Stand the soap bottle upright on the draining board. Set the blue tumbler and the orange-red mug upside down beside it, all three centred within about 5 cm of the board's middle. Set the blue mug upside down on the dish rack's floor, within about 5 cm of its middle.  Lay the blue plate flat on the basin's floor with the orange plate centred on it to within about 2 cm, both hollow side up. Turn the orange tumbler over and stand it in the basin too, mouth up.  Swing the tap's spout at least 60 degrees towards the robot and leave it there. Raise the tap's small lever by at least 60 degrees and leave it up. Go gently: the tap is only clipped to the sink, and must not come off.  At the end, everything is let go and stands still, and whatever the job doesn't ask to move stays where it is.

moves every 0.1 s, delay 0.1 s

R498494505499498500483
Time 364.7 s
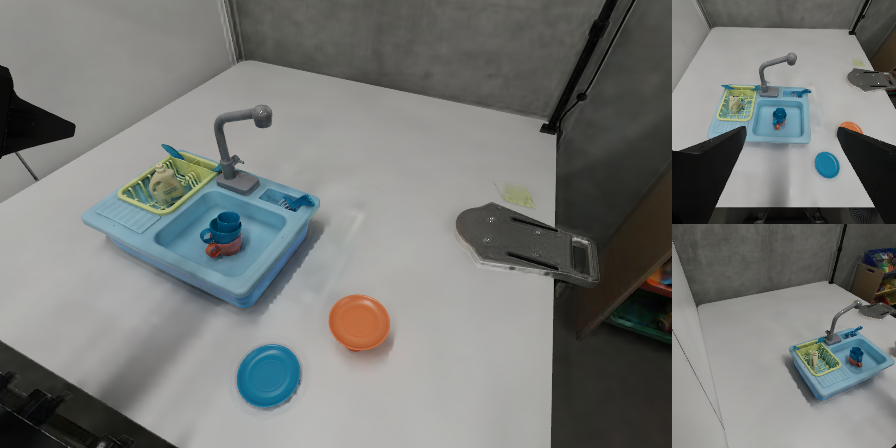C545 R434539322532565569591499458087

R497488510498495501483
R496485512498494501480
R495485512498494501492
R495485512498494501475
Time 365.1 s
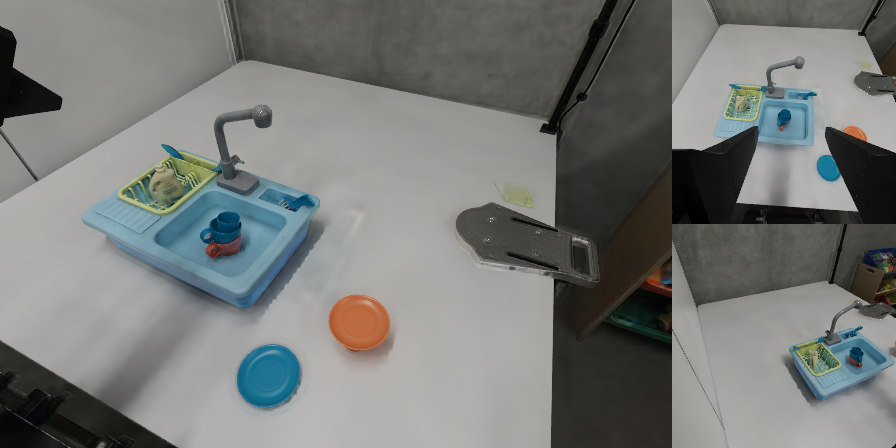C545 R433535326527567569593499464054

R496485512497494501494
R498490508499496501490
R499496503500498501509
hold
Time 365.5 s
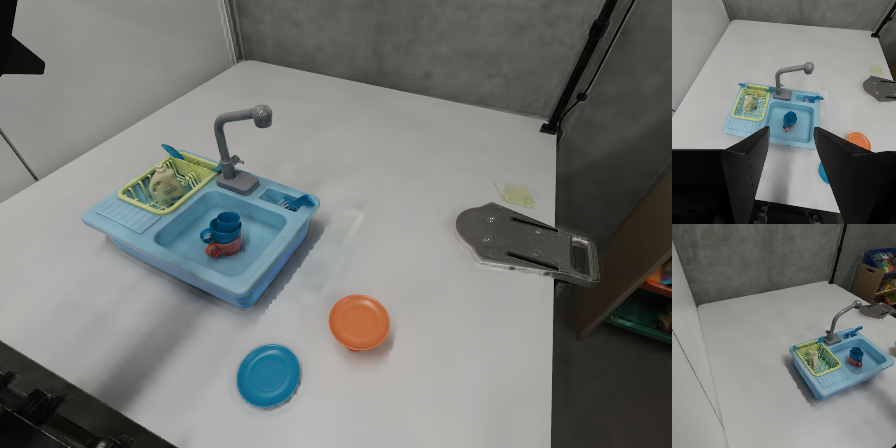C545 R432530329521569569596500470038

hold
hold
hold
R501502504
R502506515
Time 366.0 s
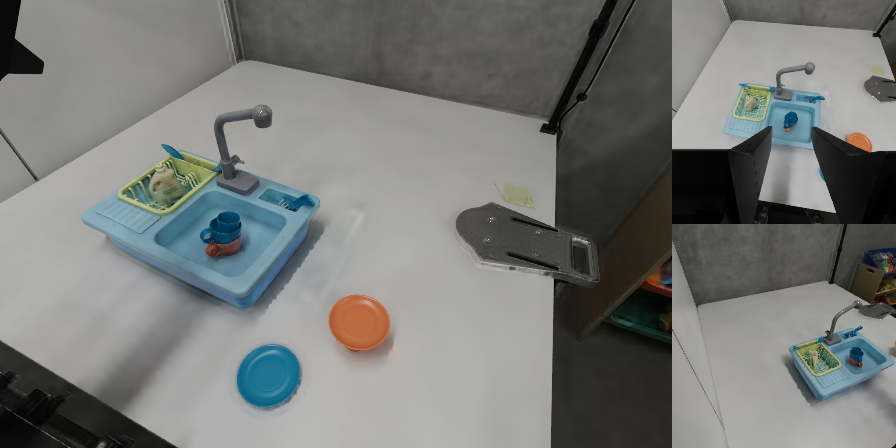C545 R432530330521569569596501471037

R502513531499499500500
R501520546499498500500
R500530558498497501500
R497539566498496501500
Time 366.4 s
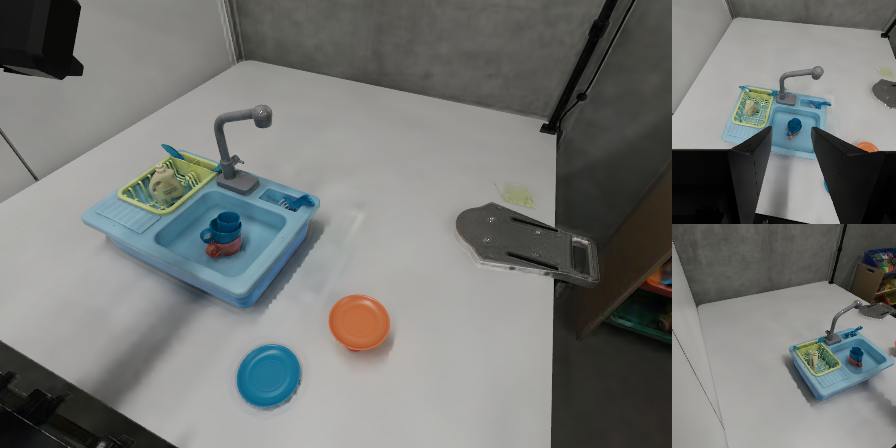C545 R432539347519571568596500474037

R491548571499496501500
R485557571499497501500
R480566570498497500500
R476571564498496500500
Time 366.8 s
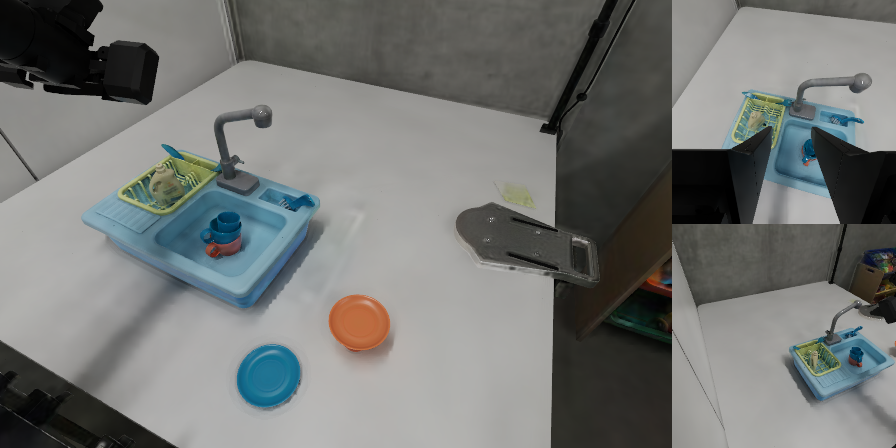C545 R428559371515572567598501478037

R472572556499496500500
R470571547499497501500
R471566537499497500500
R475557527
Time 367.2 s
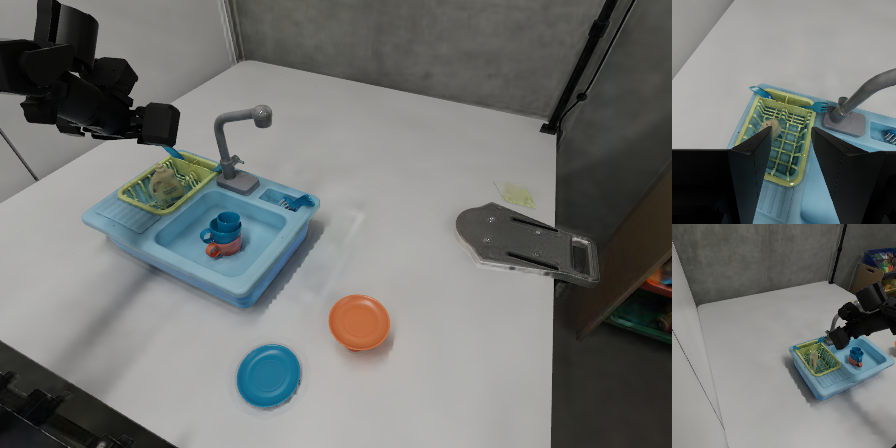C545 R416589392511574566599501483037

R480542518500498500500
R489525510
R496509504
hold
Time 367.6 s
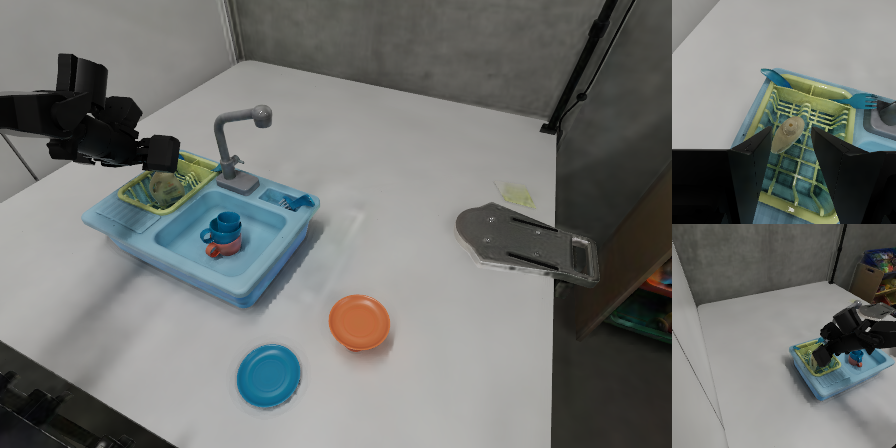C545 R410604398510575566599500485037

R499498500
hold
hold
hold
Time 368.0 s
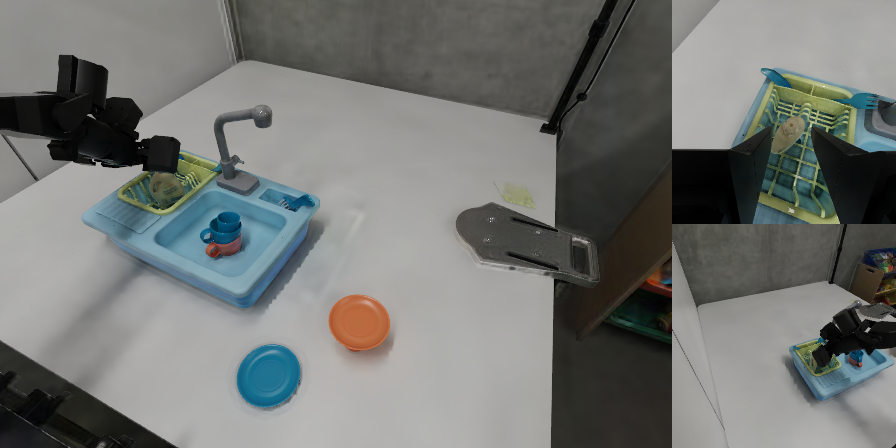C545 R409604398510575566599500485037

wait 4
R501505502500500500495
R502511504500501500495
R502515505
R501511503500500500505
R501509505
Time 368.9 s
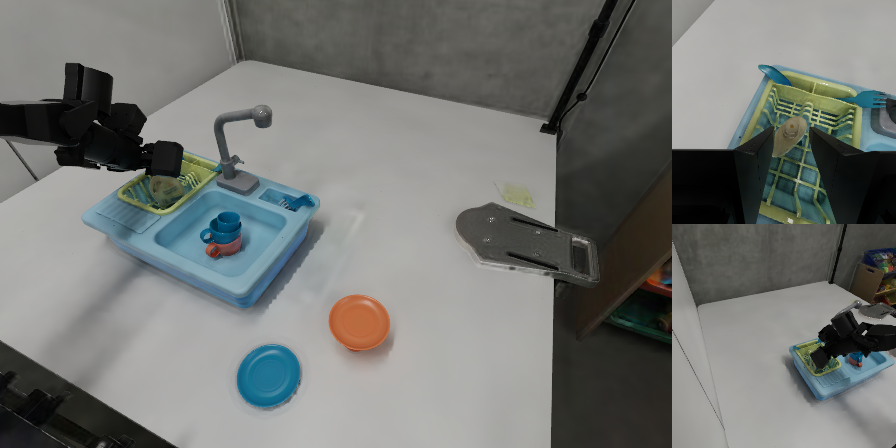C545 R410609399510575566599500485033

R501509508
R501507506500500500495
R501503502499500500495
R501500500499500500490
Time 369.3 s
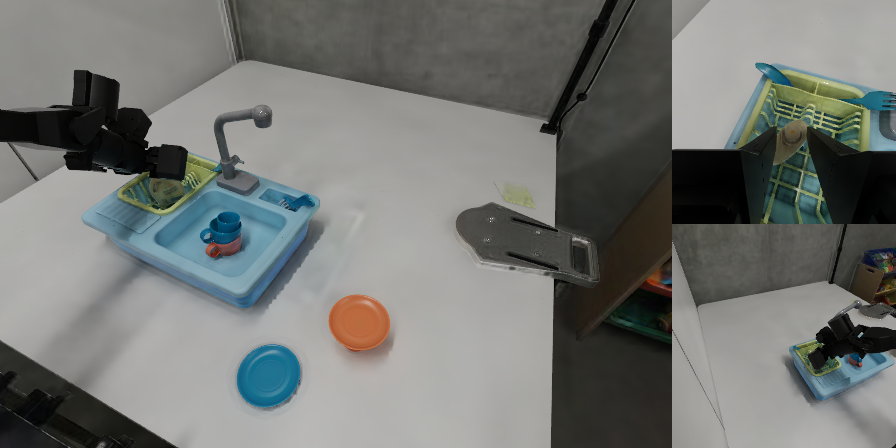C545 R410611401510574566599500485024

R500500500500500500490
R500501500500500500490
R500501500500500500492
R500500500500500500495
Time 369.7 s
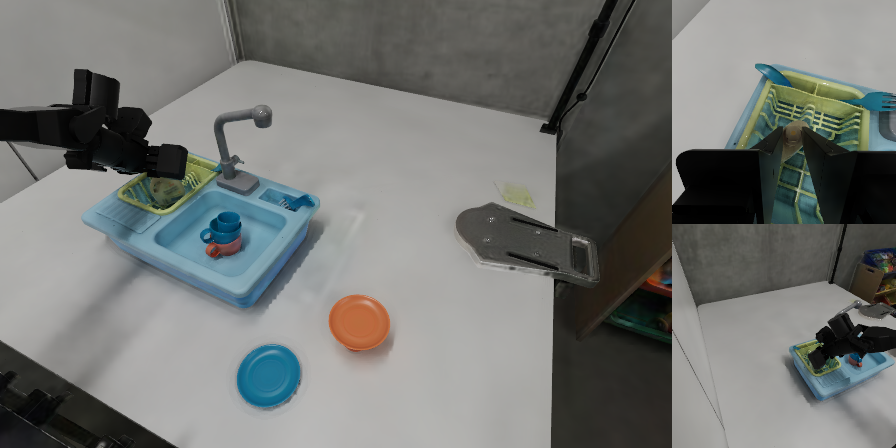C545 R410611401510575566599500484016

R500501500500500500493
R500500500500500500495
R500501500500500500495
R500484500500500500505
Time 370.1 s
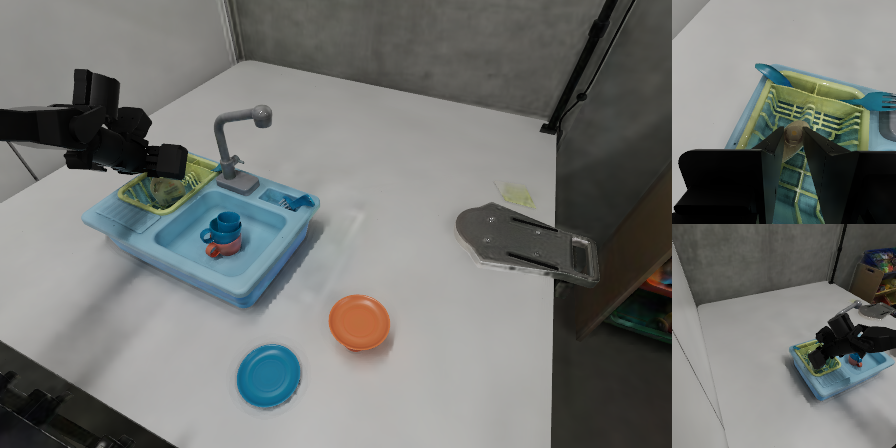C545 R410611401510575566599500484015

R500467499
R500457499
R500455500
R484458494500492500500
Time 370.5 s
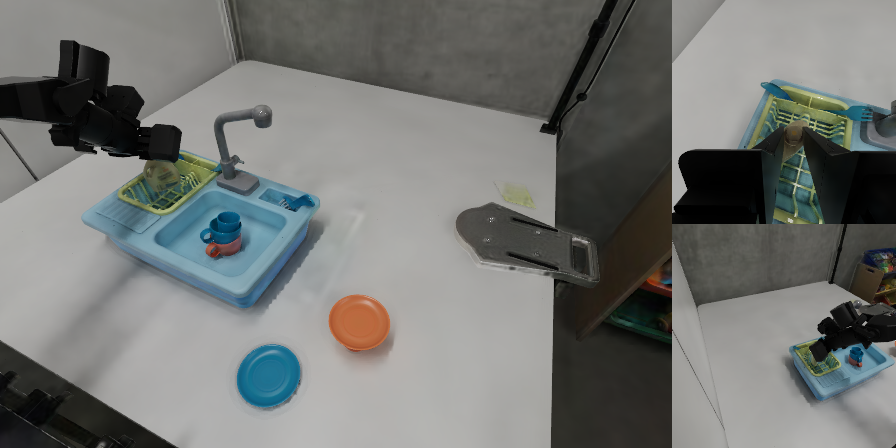C545 R410599401510575566599500484015

R468458488500484499500
R460458485500480499500
R459459484500479500500
R478474490500488500500
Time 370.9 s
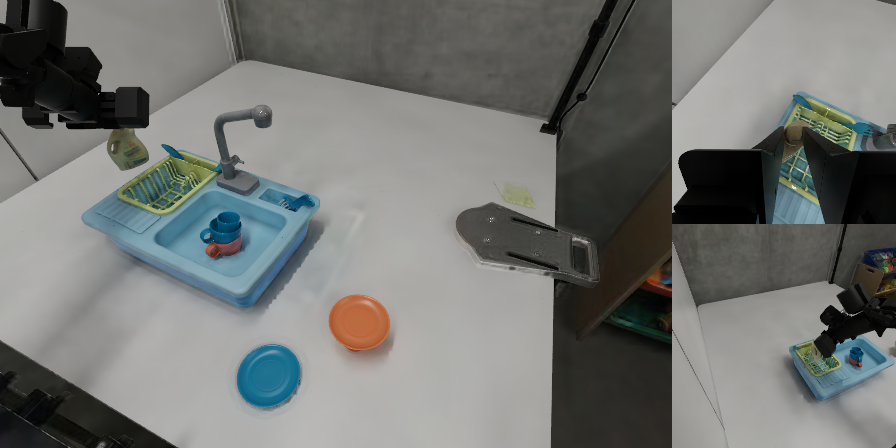C545 R396580396494575566600500509015

R492490497501496500500
hold
hold
hold
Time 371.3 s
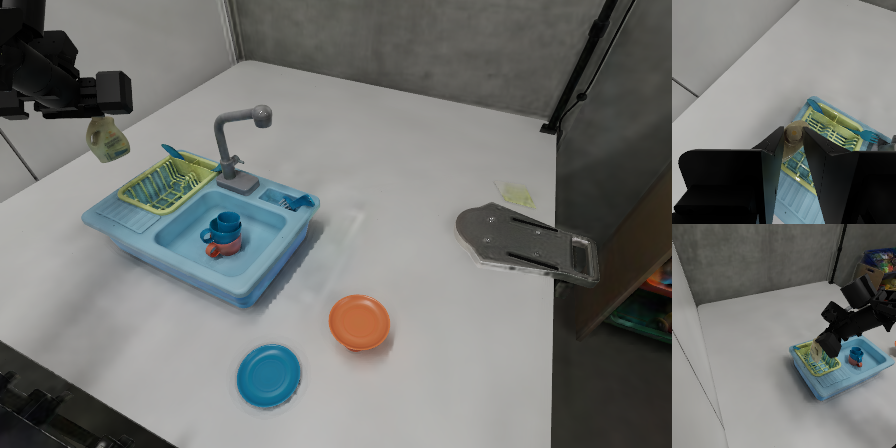C545 R394578396492575566599500513015

hold
R491510506500499500500
R465537518500495500500
R434570527500490500500
R415592523500487500500
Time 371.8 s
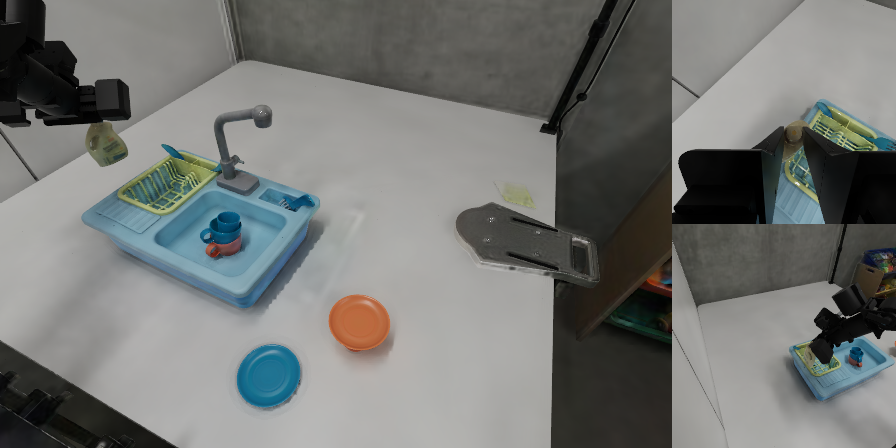C545 R386587400489574566599500517015

R419589513500488500500
R444561504500492500500
R477525501
R497503501
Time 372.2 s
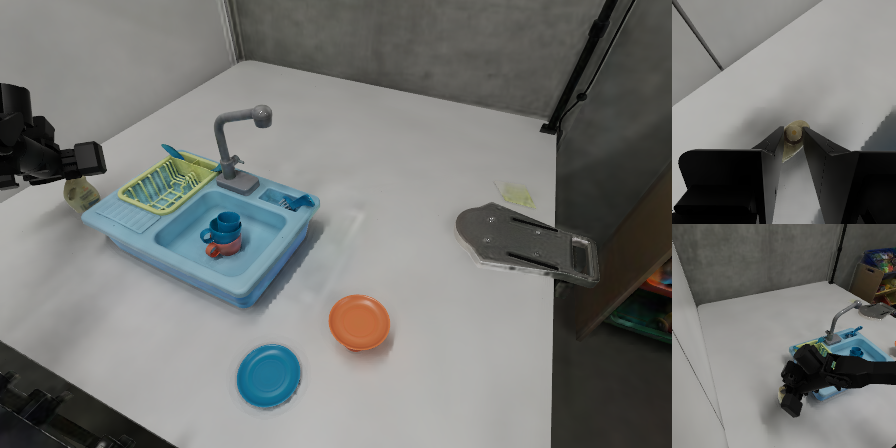C545 R359618403479575562595500531015

R502499501
hold
hold
hold
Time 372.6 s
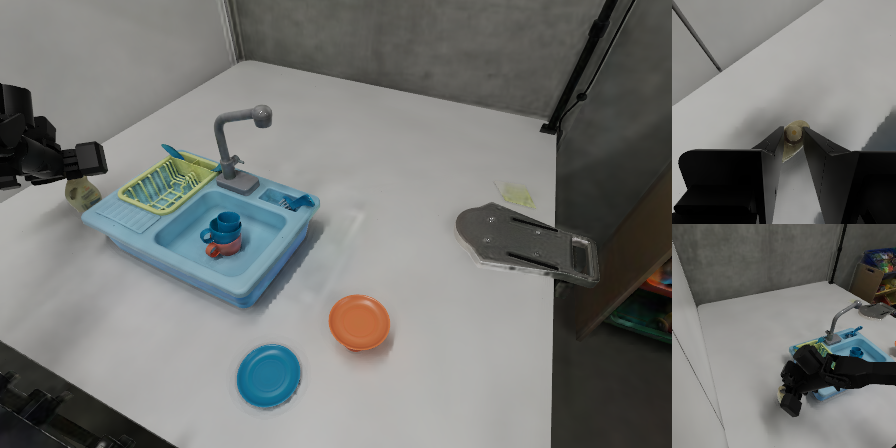C545 R359617404480575563595500531015

R499506500
R499512500
R500514500
R500511500
R500506500
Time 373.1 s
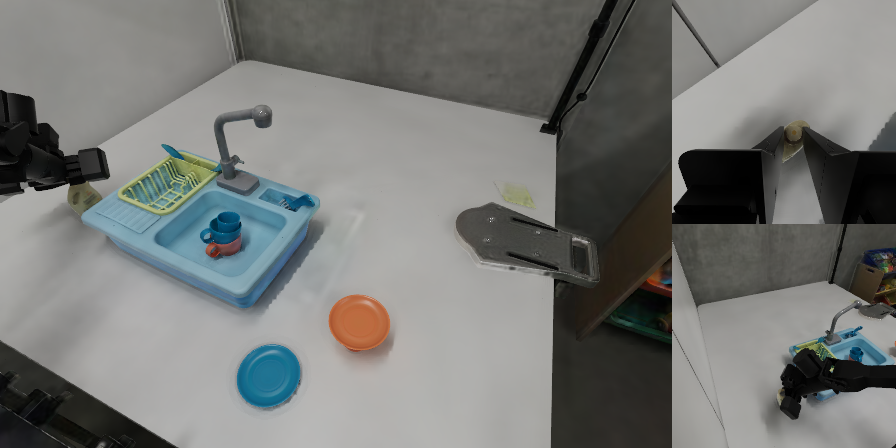C545 R359622404479575563595500531015

R500502500500500500516
R500501500500500500516
R500501500500500500511
hold
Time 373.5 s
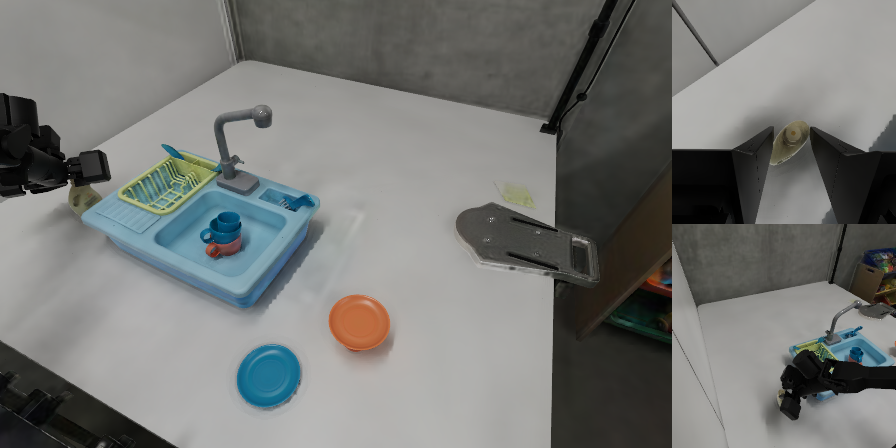C545 R359622404479575563595500531028

hold
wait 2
R502485496
R503470492
R509468491502504501514
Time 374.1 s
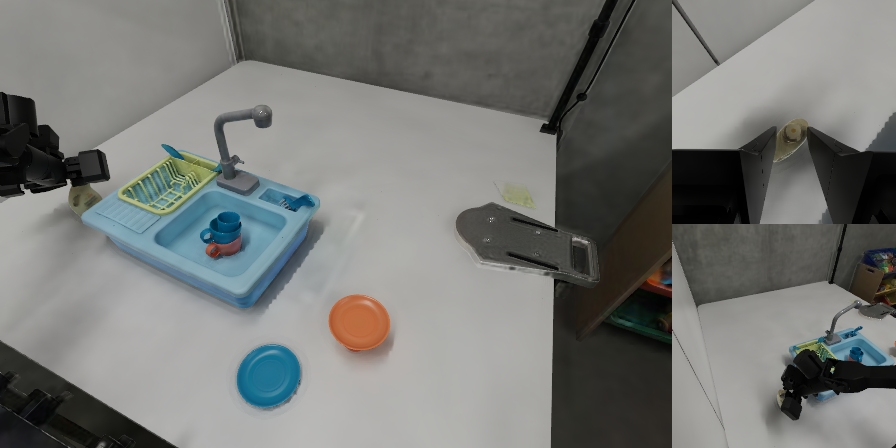C545 R359619402479575563595500531029

R516472493504507501514
R519479492505509501520
R520479492505509501511
R511485496503505501508
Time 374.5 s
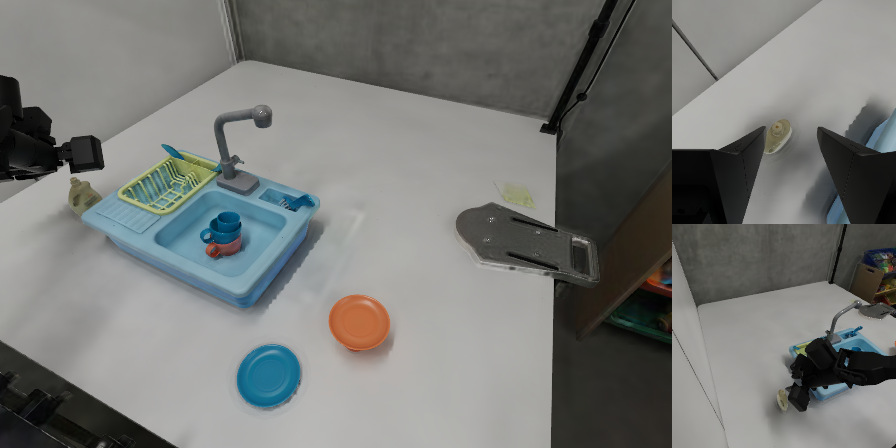C545 R366607399486571569598500520060

R503494499
hold
hold
hold
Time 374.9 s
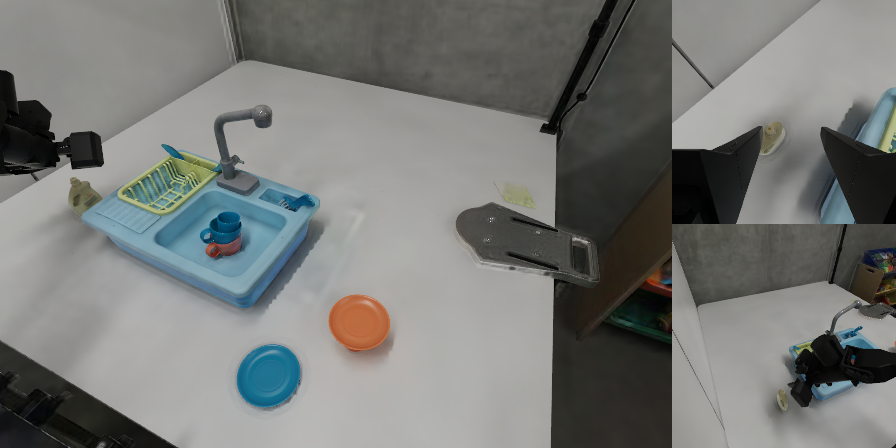C545 R367606399487570570598500518055

R503500500501501500500
R512501502502503500500
R526504502503506501500
R540504502505508501500
R552506500506511501500
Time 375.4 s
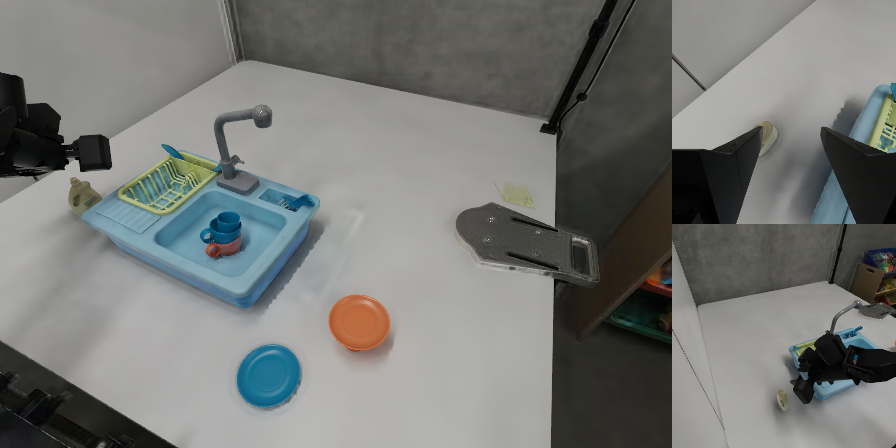C545 R376607399491567574599501512055

R559506497508513501500
R566505492509514501500
R571504486509515501500
R572504478509516501500
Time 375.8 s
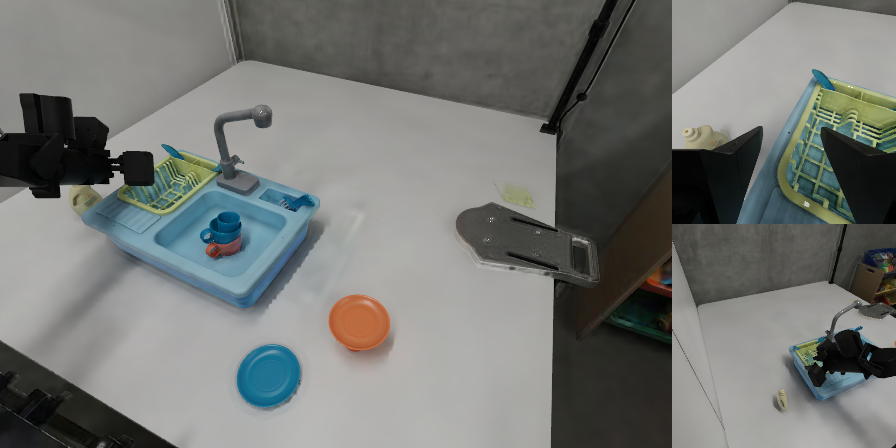C545 R401609396505558581600501493055

R571501473510517501500
R568500467510516500500
R563498464510516500500
R557497461510515500500
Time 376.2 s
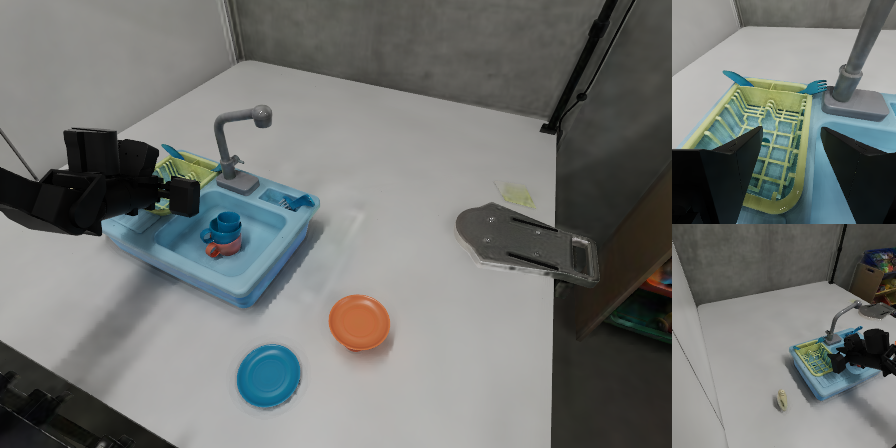C545 R426609385521548585596504474055

R549496461509513499500
R540495464507511499500
R532495468506510499500
R522495476505507499500
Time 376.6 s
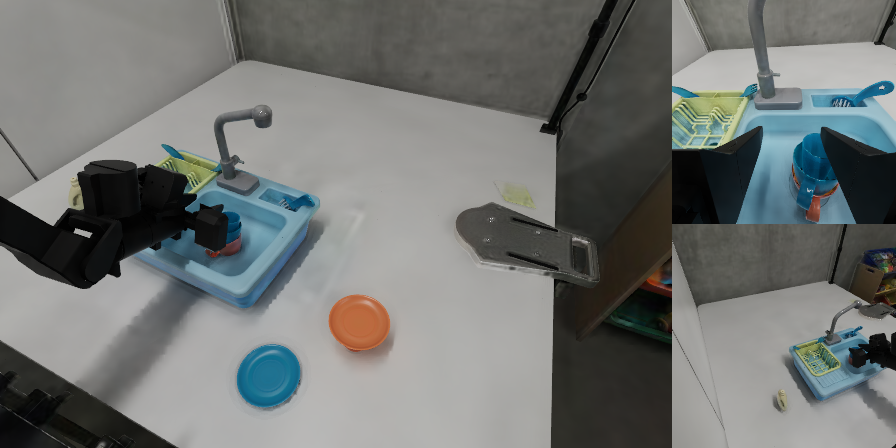C545 R445607369538537584590507456055

R513498485503504500500
R505498495
hold
hold
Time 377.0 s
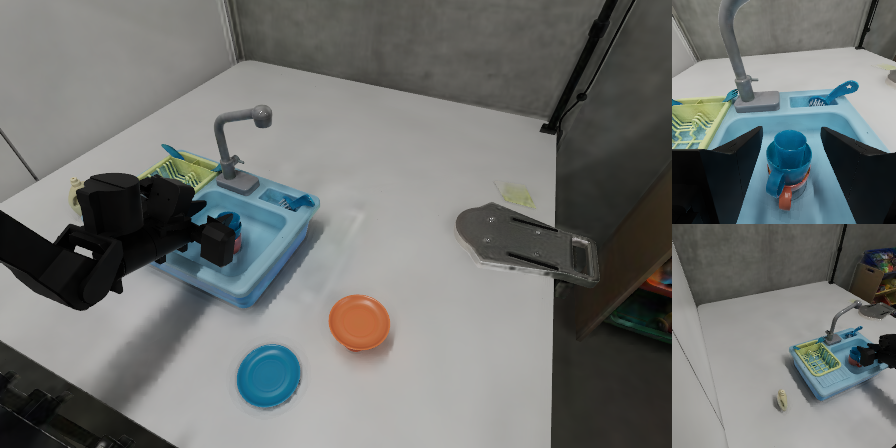C545 R449606365542535584588508453055

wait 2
R500507500
R500522501
R500527500
R499517499
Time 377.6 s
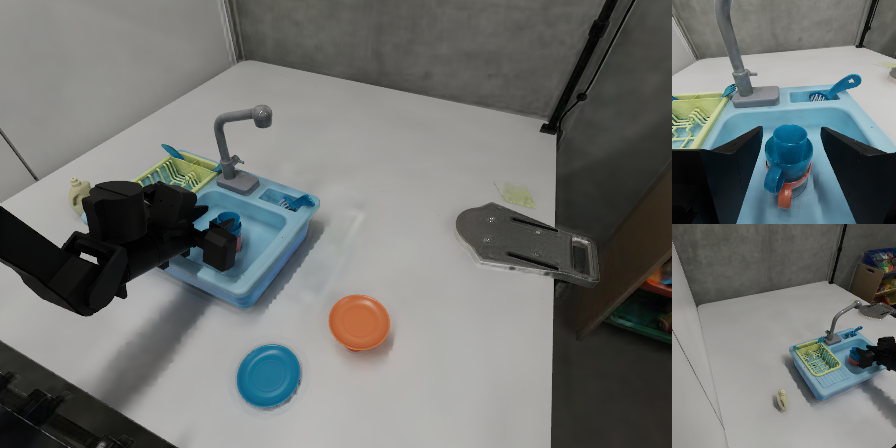C545 R449613365542535584588508453055

R500504500
hold
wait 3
R502502505
R504504510
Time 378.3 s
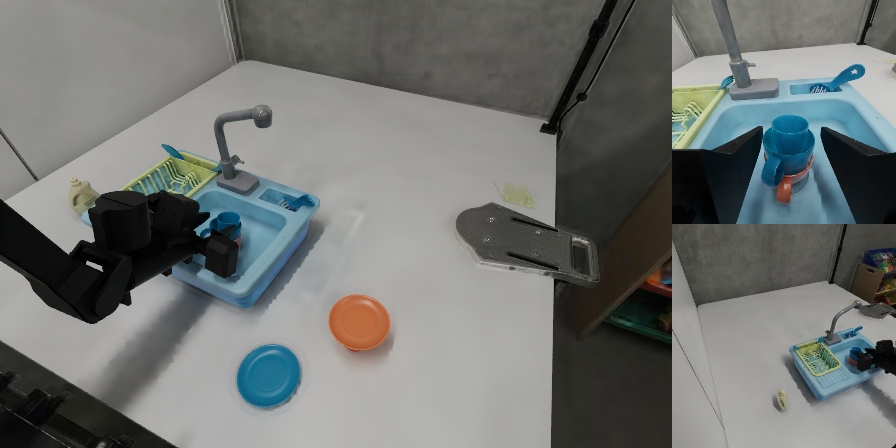C545 R449614366542535584588508453055

R506505512
R506505512
R506505512
R504503507500500499495
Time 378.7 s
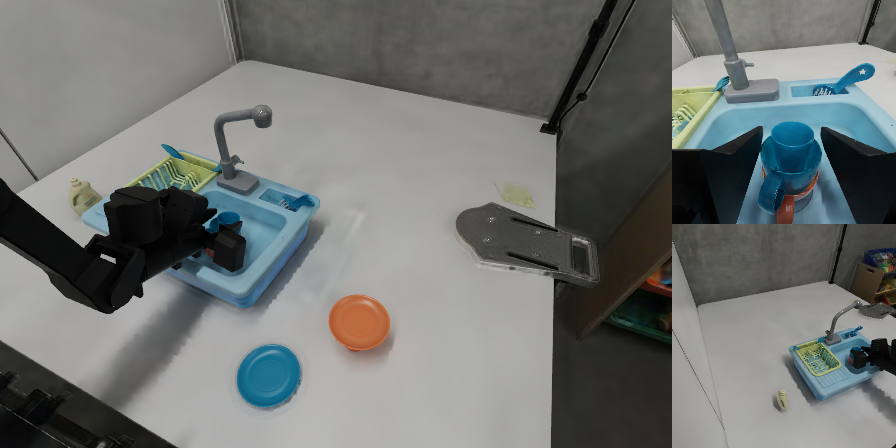C545 R451615371542535584588508453055

R502502502500500499495
R501501500500500500492
R501500500500500500492
R501501499500500500492
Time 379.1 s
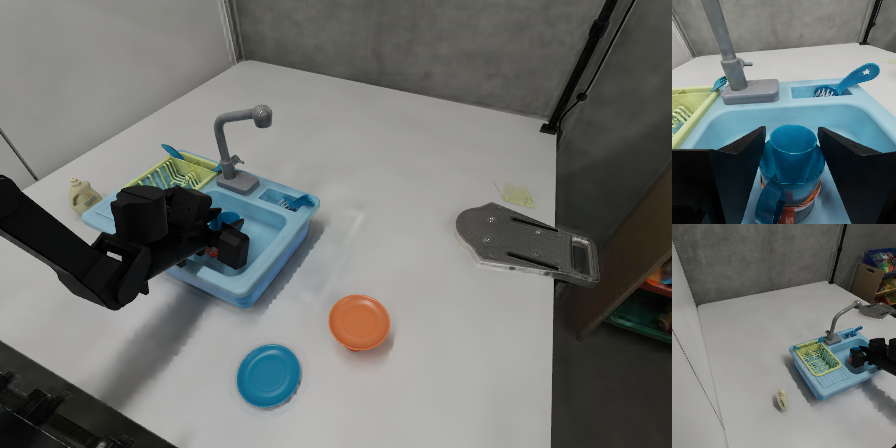C545 R451616372542534584588508453040

R500501499500500500492
R500501499500500500495
R501500500500501500495
R499478500499500500492
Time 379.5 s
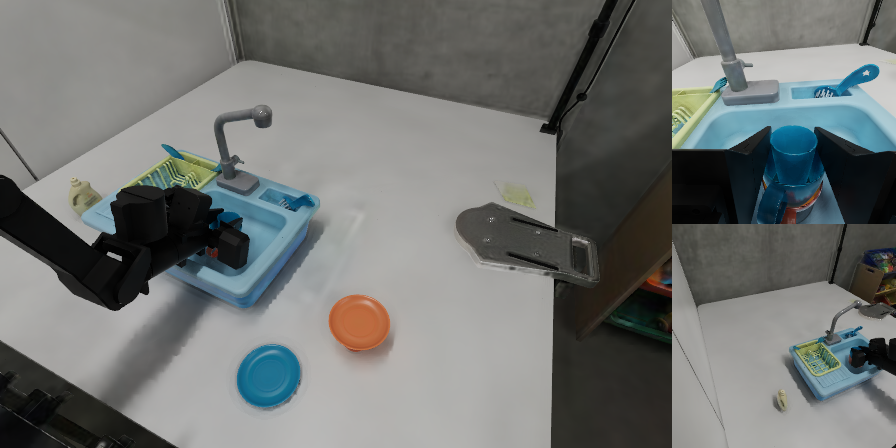C545 R452616372542534584588508453039

R499455499500500500495
R484448501498494496495
R469451504496487492495
R460458506495484489506
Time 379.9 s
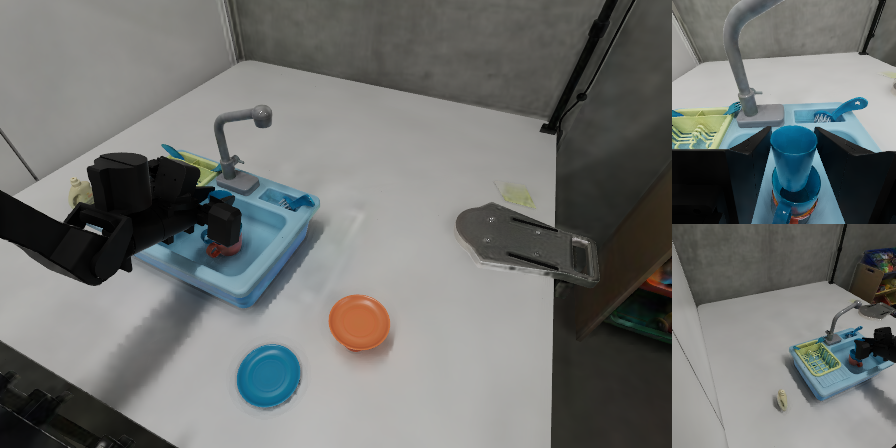C545 R446598373536535586592502460038

R460456506495484489500
R477474503491484474500
R492490501487482458500
R501501499485482450500
